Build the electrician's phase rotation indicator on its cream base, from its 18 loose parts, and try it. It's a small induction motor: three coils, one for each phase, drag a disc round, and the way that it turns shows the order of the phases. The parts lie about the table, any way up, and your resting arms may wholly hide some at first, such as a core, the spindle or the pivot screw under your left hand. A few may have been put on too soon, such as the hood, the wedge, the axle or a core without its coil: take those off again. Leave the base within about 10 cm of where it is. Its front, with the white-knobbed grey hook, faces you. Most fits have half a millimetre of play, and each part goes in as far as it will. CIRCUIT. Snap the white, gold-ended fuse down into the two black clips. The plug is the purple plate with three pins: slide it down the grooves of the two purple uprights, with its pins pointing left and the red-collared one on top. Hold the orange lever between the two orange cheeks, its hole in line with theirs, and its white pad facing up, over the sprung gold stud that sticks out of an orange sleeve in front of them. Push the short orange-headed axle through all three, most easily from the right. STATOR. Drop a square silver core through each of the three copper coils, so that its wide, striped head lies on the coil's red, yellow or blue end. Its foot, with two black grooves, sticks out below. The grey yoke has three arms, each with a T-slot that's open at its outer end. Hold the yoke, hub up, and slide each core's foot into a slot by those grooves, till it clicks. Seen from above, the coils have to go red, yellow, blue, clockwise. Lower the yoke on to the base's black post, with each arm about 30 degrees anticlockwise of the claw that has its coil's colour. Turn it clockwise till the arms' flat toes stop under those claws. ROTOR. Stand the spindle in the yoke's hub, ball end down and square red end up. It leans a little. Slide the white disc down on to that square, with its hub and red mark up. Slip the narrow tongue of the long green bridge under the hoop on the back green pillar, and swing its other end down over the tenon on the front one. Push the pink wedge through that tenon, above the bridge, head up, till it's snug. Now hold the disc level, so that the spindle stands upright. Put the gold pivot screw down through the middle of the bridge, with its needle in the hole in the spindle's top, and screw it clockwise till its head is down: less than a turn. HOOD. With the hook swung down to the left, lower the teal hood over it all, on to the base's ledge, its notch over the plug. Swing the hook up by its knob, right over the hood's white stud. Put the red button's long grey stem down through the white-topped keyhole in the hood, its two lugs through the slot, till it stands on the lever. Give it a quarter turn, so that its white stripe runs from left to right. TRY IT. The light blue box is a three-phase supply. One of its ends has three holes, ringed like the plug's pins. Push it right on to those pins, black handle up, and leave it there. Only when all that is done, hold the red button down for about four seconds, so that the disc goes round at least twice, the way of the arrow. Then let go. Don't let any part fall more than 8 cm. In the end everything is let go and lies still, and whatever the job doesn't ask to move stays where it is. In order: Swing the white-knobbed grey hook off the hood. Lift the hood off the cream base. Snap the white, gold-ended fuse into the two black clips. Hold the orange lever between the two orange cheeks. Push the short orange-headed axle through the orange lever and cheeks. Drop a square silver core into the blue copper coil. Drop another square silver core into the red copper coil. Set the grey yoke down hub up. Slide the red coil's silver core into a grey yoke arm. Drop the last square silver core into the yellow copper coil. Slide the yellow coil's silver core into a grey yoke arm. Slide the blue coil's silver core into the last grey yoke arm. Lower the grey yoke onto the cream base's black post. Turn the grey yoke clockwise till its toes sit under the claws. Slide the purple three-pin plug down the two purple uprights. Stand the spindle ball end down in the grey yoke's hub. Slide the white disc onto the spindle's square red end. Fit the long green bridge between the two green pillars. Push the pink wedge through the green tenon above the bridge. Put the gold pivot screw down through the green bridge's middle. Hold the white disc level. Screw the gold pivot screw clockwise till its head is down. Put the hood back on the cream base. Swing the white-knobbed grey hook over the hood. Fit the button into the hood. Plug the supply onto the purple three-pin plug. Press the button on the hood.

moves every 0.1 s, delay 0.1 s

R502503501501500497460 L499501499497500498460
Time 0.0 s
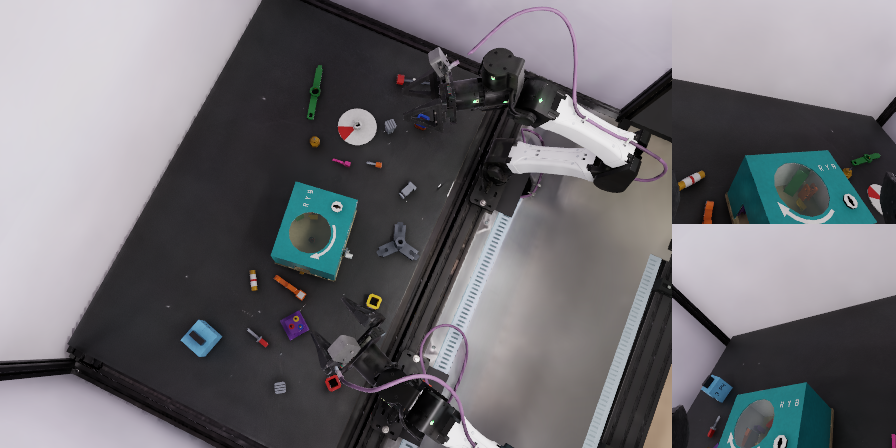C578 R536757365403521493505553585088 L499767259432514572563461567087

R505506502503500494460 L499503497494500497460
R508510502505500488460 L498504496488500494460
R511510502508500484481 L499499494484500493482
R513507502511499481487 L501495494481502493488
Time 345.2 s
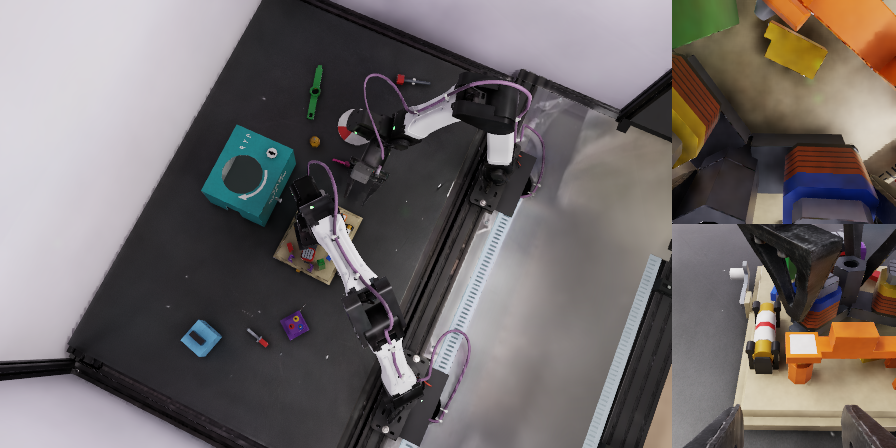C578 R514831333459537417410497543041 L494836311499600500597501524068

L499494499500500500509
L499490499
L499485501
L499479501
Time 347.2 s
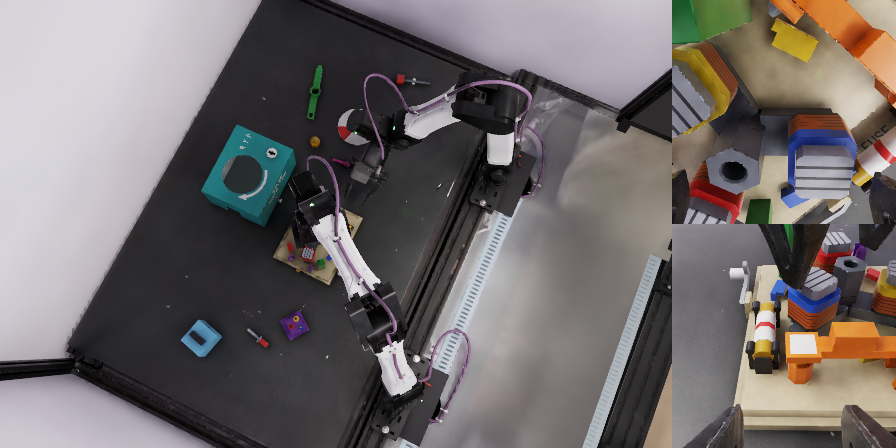C578 R514831333459537417410497543040 L494828311499600500597501524077

L500502500
L500502500
L500502500
L500502500
L500502500
L500502500
L500502500
L500502500
L500502500
L500502500
L500502500
L495502499499500500460
L491501498499500500460
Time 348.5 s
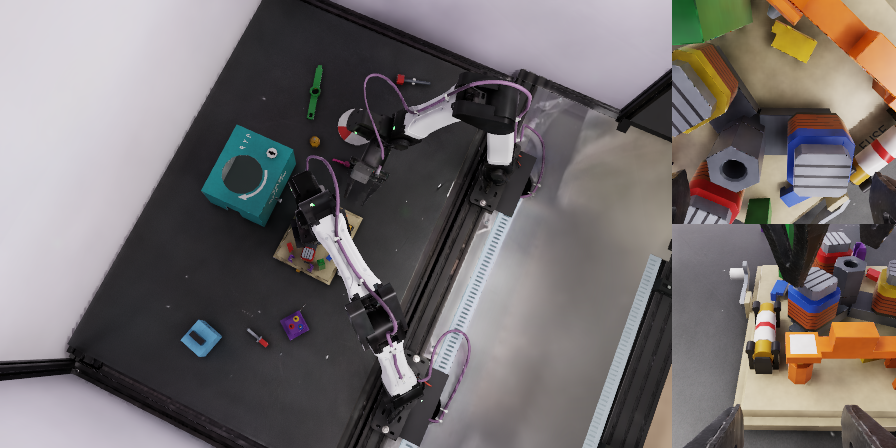C578 R514831333459537417410497543040 L494827311499600501597501524070

L490501498499500500468
L490502497499501500491
L492505496498502499495
L492507496497503499500
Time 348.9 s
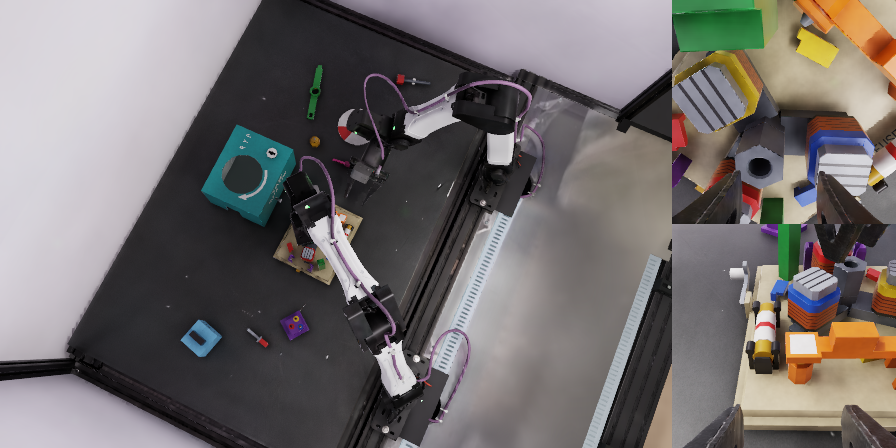C578 R514831333459537417410497543040 L490826311498600502596501527031

L494506497497503499500
L496509498497503499500
L498514497497503499500
L499516497496503498500
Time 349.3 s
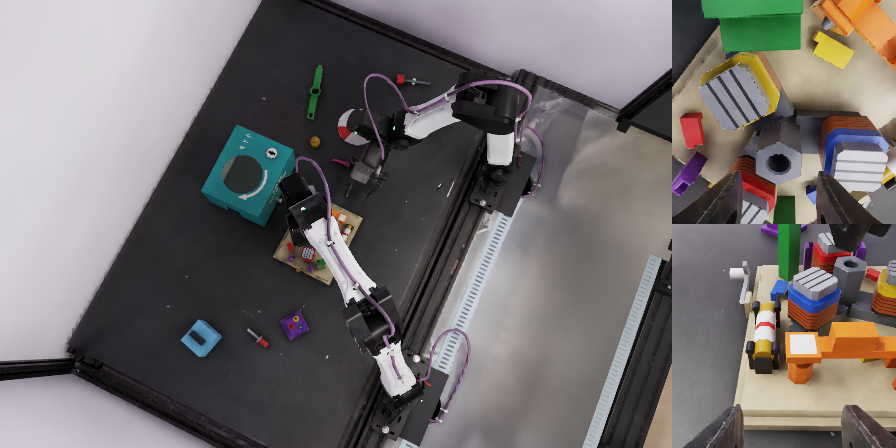C578 R514831333459537417410497543040 L488825311497600503596501527031

L499516497496503498500
L500516496496503498500
L501515496496503498500
L501515497496503498500
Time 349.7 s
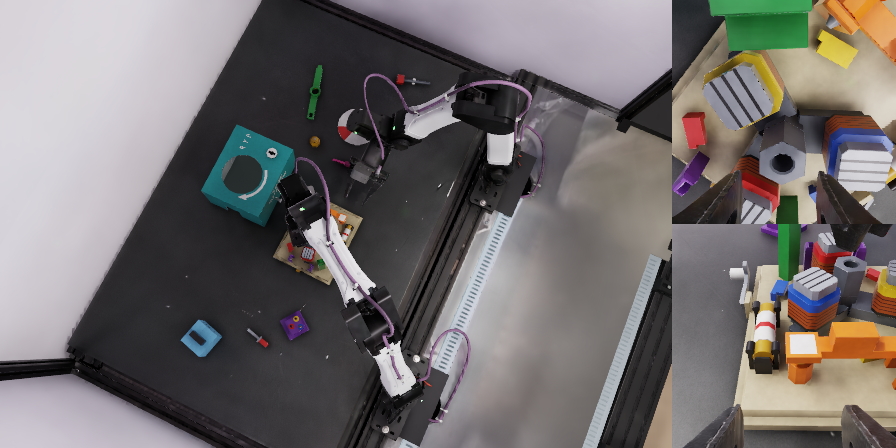C578 R514831333459537417410497543040 L488825311498600503596501527031

L502515496496503498500
L502514496496503498500
L501510497497502499500
L501506497
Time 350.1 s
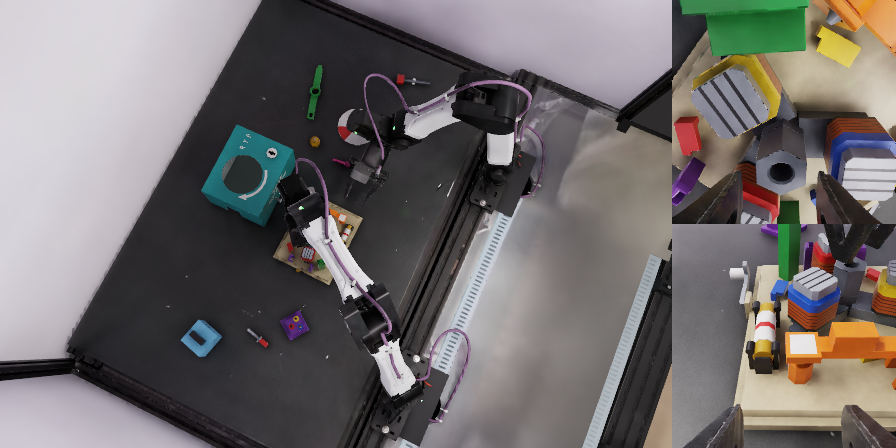C578 R514831333459537417410497543040 L488828310499600501597501525031

L501503498
L501502498
hold
hold
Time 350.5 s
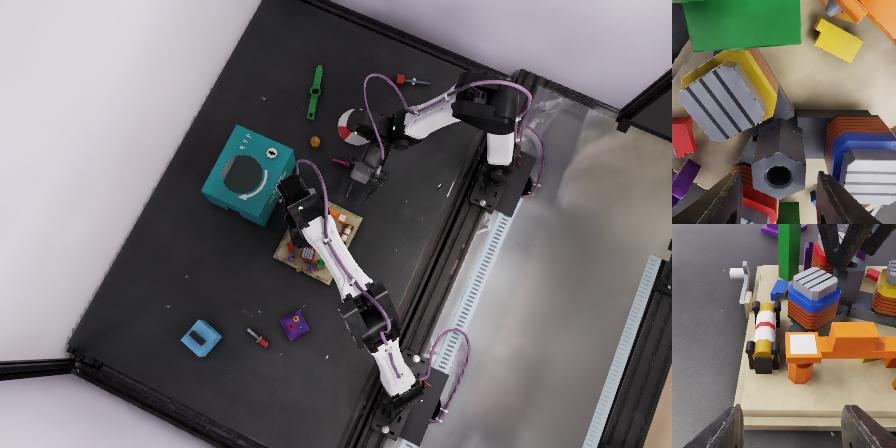C578 R514831333459537417410497543040 L489829310500600500597500524031

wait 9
L499502501
L499504501
L499507501
L499508501
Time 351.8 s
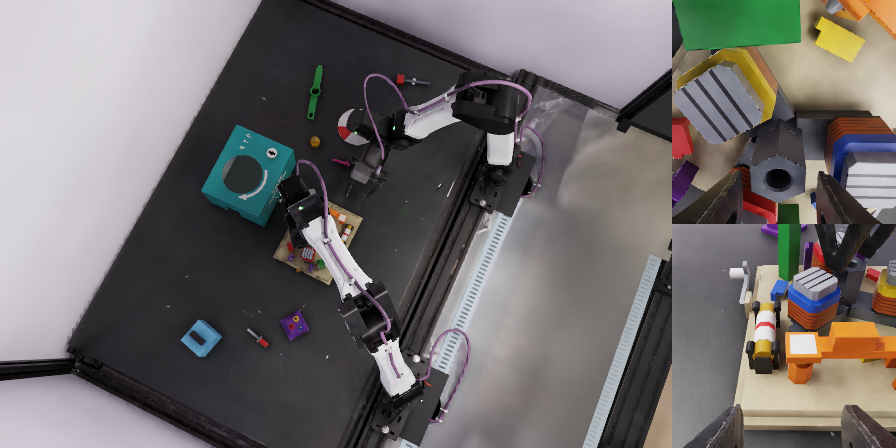C578 R514831333459537417410497543040 L489830310500600500597500524031

L499509502
L499509502
L499508502
L499507501
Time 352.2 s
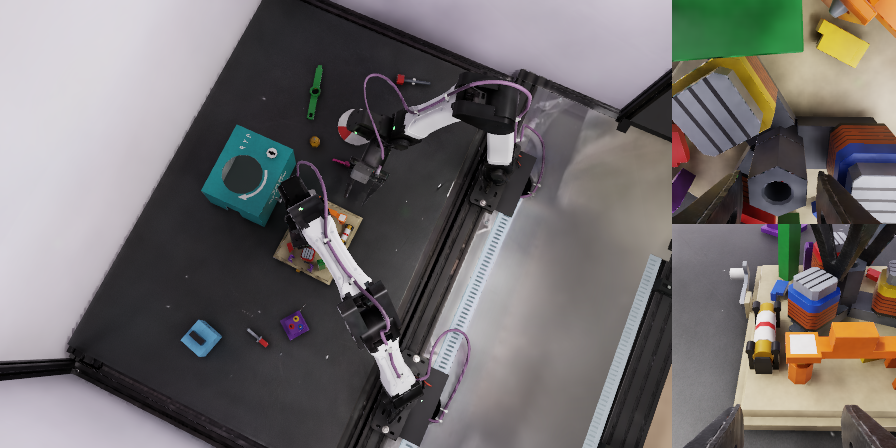C578 R514831333459537417410497543040 L488831310499600500597501524031

L500505501
L500504501
L500504500
L500504500
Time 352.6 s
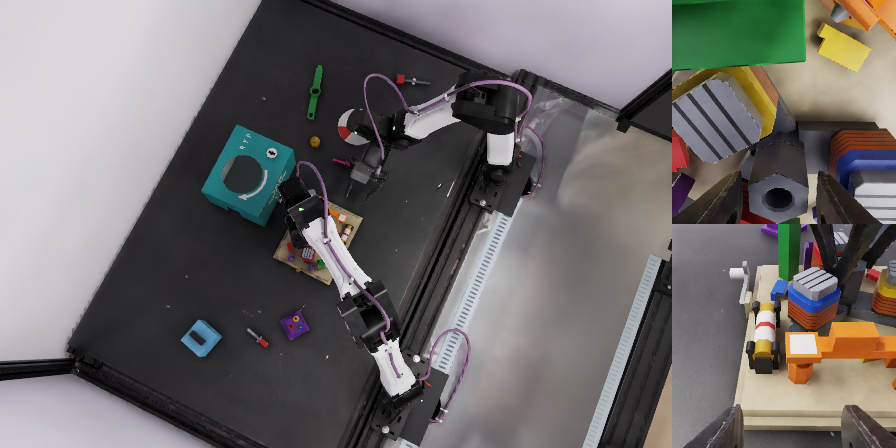C578 R514831333459537417410497543040 L488832310499600500597501524031

L500504500
hold
hold
hold
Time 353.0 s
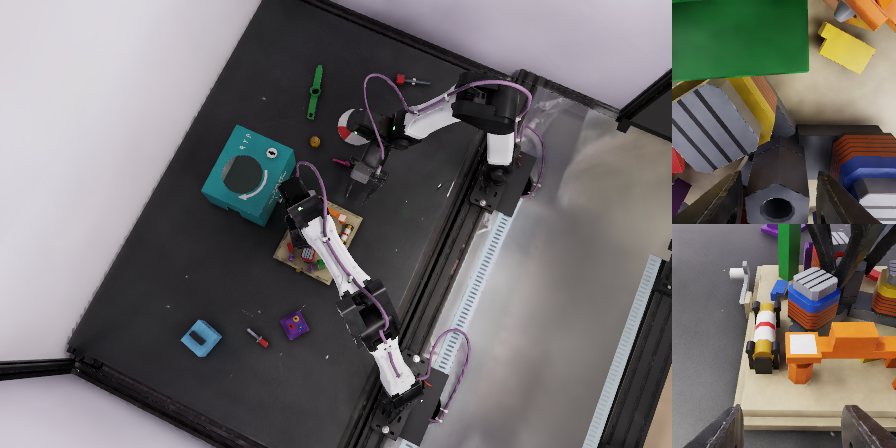C578 R514831333459537417410497543040 L488833310500600500597500524031

L500499500501499500469
L500499500501499500469
L500499500501499500478
L500499500501499500478
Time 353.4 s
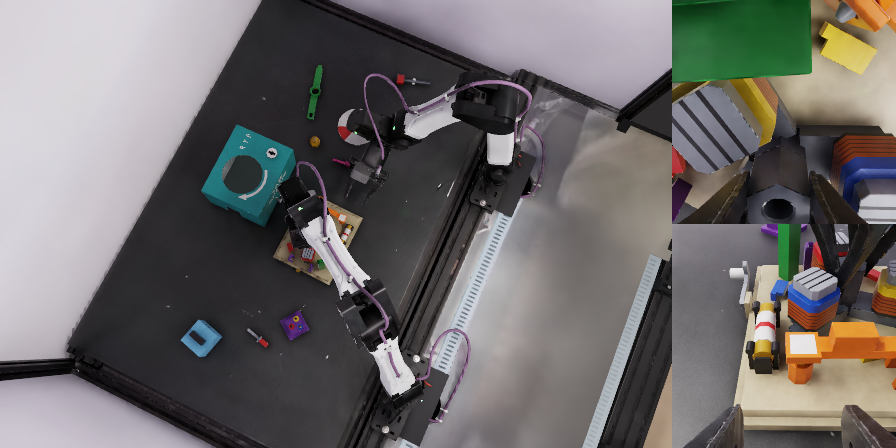C578 R514831333459537417410497543040 L488833310500600500597501524024

L500499500500499500478
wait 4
L500499500500503500490
L500499500500506500490
L500499500500512500490
L500499500500517500490
L500499500500525500490
L500499500500530500490
L500499500500533500490
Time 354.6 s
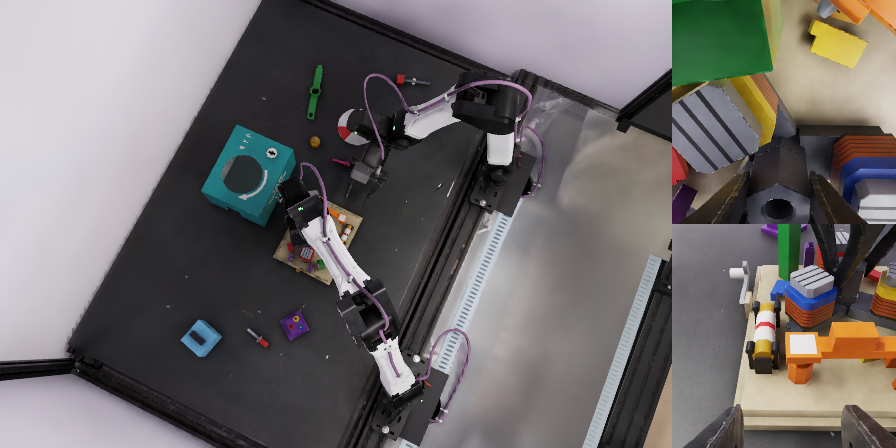C578 R514831333459537417410497543040 L488833310500600500599501513024

L500499500500535500490
L500499500500536500490
L500499500500536500490
L500499500500536500490
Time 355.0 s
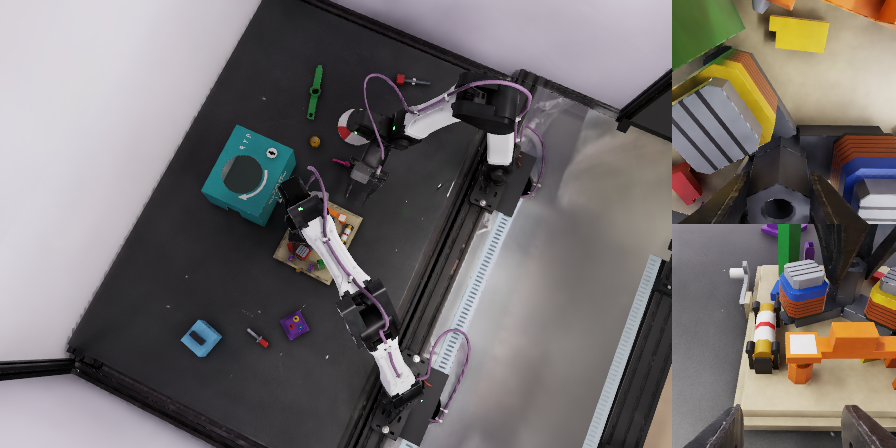C578 R514831333459537417410497543040 L488833310500600500598500483024

L500499500500536500490
L500499500500536500490
L500499500500536500490
L500499500500532500490
